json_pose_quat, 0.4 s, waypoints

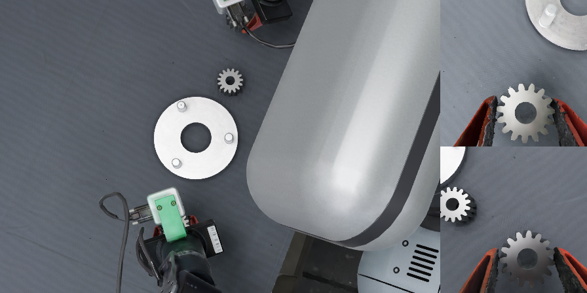R 293 -231 71, 33 31 -89, 69 -72 0, 42. L 261 115 65, 30 -35 -89, -77 -64 -1, 42. Camera 189 119 960, 6 -16 -99, -93 -36 0
{"right": {"position": [0.293, -0.231, 0.071], "rotation": [0.086, -0.902, -0.362, -0.219], "gripper": 0.042}, "left": {"position": [0.261, 0.115, 0.065], "rotation": [0.097, 0.880, -0.413, 0.214], "gripper": 0.042}}

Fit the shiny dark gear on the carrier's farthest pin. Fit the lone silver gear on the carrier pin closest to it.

{"right": {"gripper": 0.030}, "left": {"position": [0.287, 0.057, 0.076], "rotation": [0.105, 0.875, -0.418, 0.221], "gripper": 0.030}}
